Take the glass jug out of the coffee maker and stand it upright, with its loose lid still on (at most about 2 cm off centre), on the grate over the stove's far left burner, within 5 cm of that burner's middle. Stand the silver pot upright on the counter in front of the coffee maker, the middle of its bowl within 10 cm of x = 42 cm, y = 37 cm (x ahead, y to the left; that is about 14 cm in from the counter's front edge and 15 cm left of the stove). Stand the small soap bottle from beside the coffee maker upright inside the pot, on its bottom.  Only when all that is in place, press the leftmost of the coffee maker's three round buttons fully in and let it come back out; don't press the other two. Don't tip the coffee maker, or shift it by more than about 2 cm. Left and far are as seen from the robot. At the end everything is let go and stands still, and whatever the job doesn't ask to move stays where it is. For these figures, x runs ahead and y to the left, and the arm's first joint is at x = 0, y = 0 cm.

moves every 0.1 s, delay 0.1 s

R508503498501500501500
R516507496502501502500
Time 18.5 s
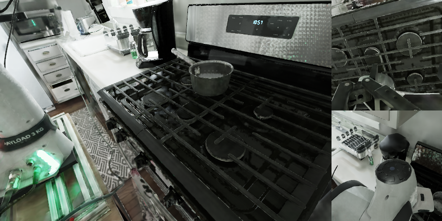C537 R458516378520598497460511591088e354448301

R532513493504501504494
R545517490504501505494
R561523485505501506489
R572527482505501507495
R579528481505502508490
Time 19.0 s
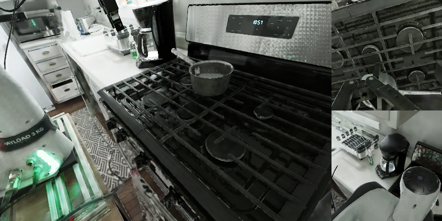C537 R469521376516599504461502592079e361442305

R583528481505502509495
R585528482505502509489
R586529484506501509493
R586530485507501510489
R587530486507501510495
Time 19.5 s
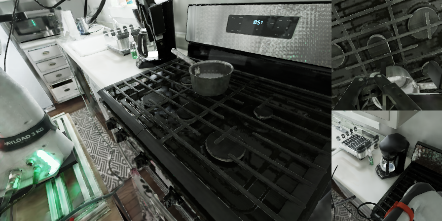C537 R495532369506599513465490593065e385430317

R586530487507501509490
R585529489507501508495
R576526492506501507492
R567523493505500507500
R551516496504499506500
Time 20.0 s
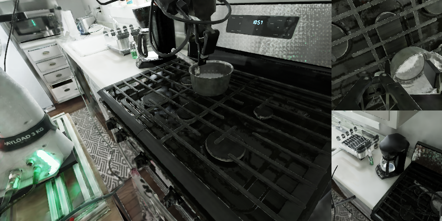C537 R521543363497597522471478593053e415429330

R540510497503498505500
R526504498502498504500
R516499498502498503500
R509496499502499502500
R505494499502499501500
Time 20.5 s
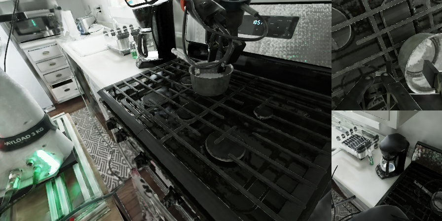C537 R532548362493597523472475593052e429433338

R503494499
R502494499502499501500
R502495499
R501497499
hold
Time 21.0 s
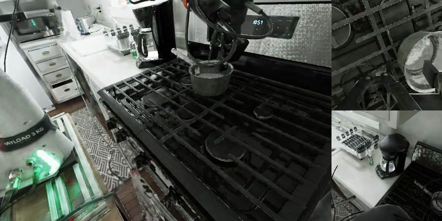C537 R533547362492597525471474592052e429433338

hold
hold
hold
hold
hold
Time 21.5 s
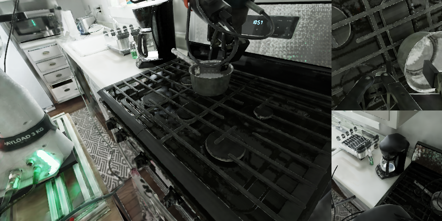C537 R533547362492596525471473592052e430433338

hold
R505507506
R510514511
R518527519
R524538526
R523545526
R519548522
R513543516
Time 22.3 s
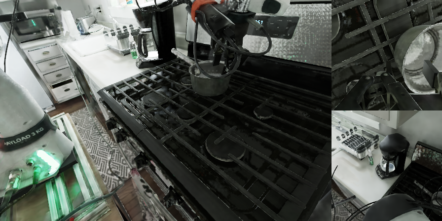C537 R537556369490596526472472592052e437437343

R509535511
R507521506
R506510504
R505502502500500497460
R505499502500500497460
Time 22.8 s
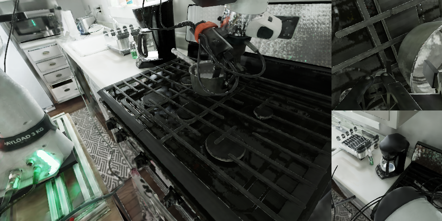C537 R539567372489596525471473592051e444442347

R504499502500500497460
R503500502500500498460
R500500501500500499469
R499500500500500499478
R499500499500501500488
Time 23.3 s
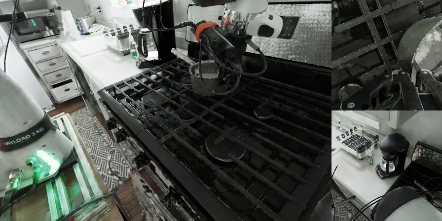C537 R540567373491596525471473592009e444442347

R498500499500501500494
R498500499500501500494
R498500499500501500494
R498500499
R498500499
R498500499
R498500499
R498500499
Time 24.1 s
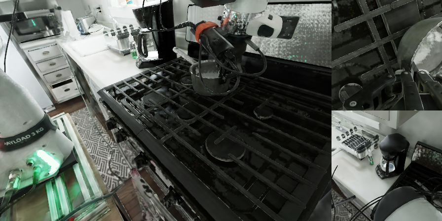C537 R540567373492596525471474592006e443442347

R498500499
R498500499
R498500499
R498500499
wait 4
R498490501
R497479502
R490462507500498501494
R483445513500497500494
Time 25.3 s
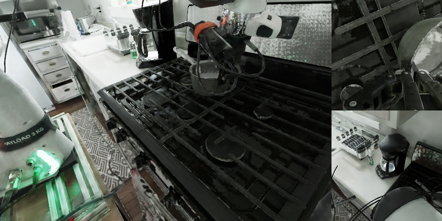C537 R540566372492596525472474592006e442441346

R464446530501493500494
R446454544501490500494
R431469553501488500494
R423482556500487500494
R423488555500486499494
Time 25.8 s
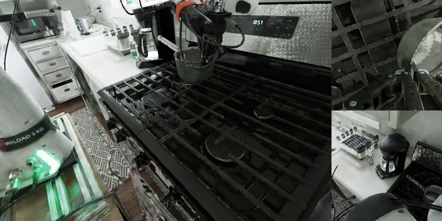C537 R525555384488596525464473589006e431434343

R427490553500487498494
R430490551500487497494
R432489551500487497494
R433489551501487497494
R434489552501487497494
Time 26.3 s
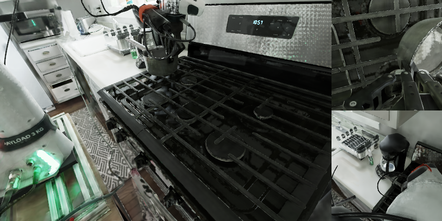C537 R496556405483596522449472582006e418430341

R435489553501488497494
R435489555502488497494
R435489556502488497494
R435489557502488497494
R435489559503488498494
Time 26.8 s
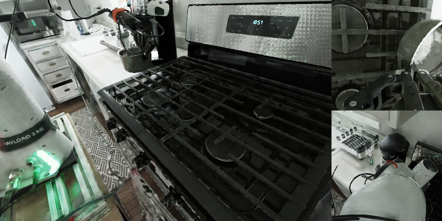C537 R469557423480596517436474572006e411429342

R435489560503488499494
R434490561503488499494
R434491563503488500494
R437498564503489500494
R440505566503489501494
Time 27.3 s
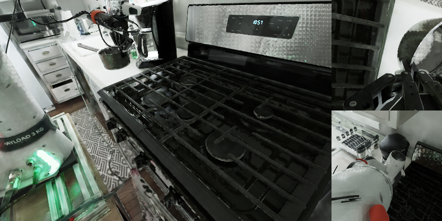C537 R442557441479597514424475560006e407429345

R455520558503492501494
R469532549503495502494
R485535537502498502494
R495534530
R500525526
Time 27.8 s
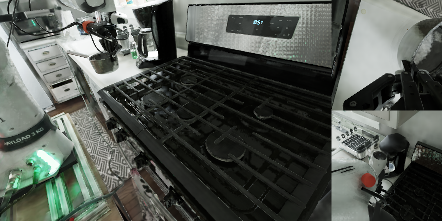C537 R426566452479597512418476552006e409431355

R501518525503500502494
R500510524503499501494
R499505523504499501494
R499502522504498501494
R500501521504498501494
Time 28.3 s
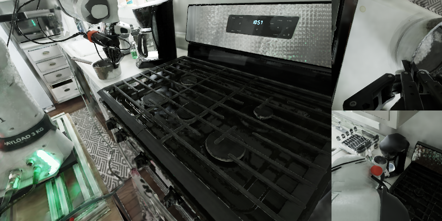C537 R426575453479597512419476554006e413434361

R500500519503498501494
R500500519503498501494
R500500518503498502534
R499500518503498502534
R500500518503498501533
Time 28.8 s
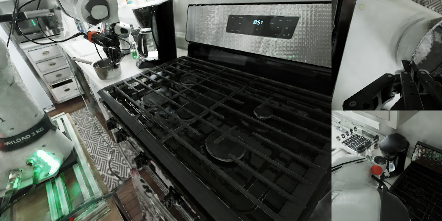C537 R426575454479597512419475553011e413435362

R500500517502498501524
R500502514502499501516
R500503509501499501507
R500503504
R501502501
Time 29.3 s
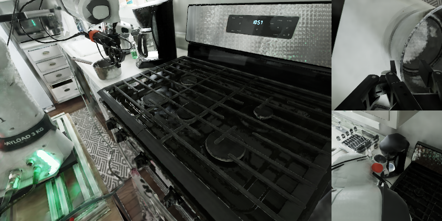C537 R425575458477596514419473552040e414436364

hold
R502498498
R501498498
R501498498
R500498498
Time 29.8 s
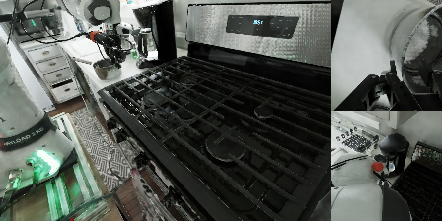C537 R426575459477596514419473552040e414436365

R500498498
R500498498
R500498498
R500498498
R500498498
R500498498
R499498498
R499499498
R499500497
R499501497
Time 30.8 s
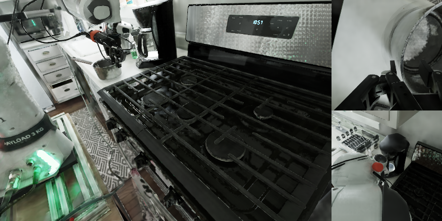C537 R426575459477596515419473551040e414436364

R499501497
hold
hold
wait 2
R502490499
R504481498
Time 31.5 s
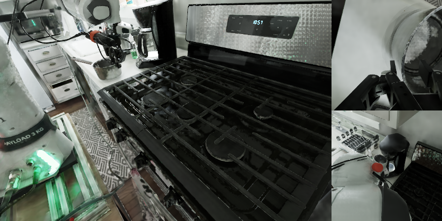C537 R426575458477596514419473551040e413435363

R508463496
R511449492
R511439507500507495500
R511435524501512490500
R504449547501519485507
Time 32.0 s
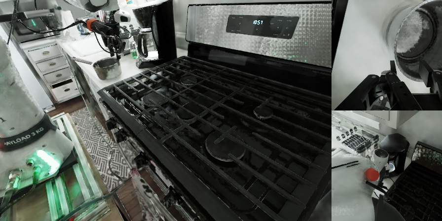C537 R429561460480596518419474553040e410432357

R496466563501523482507
R493485553501519487506
R492495562503520486505
R498503549502515491505
R500502563503518487505
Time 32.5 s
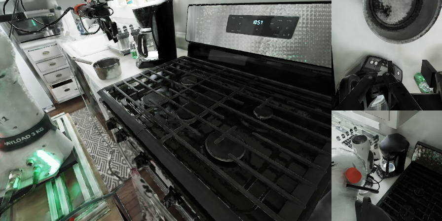C537 R427547475504597522429487569050e406432356

R500500575504522484500
R499497588504526480500
R497497593504528479508
R498498596504529478508
R501500590504527480510
